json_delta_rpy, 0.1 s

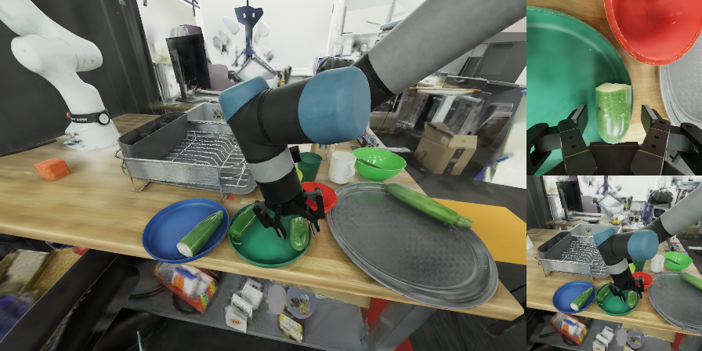R 484 280 36, -21 -31 -93, -54 -76 37, 60. Camera 263 481 359, 75 -39 -54, -46 -89 1

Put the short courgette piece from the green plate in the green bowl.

{"arm": {"position": {"x": -0.3, "y": -0.1, "z": -0.1}, "grip": 0.23}}
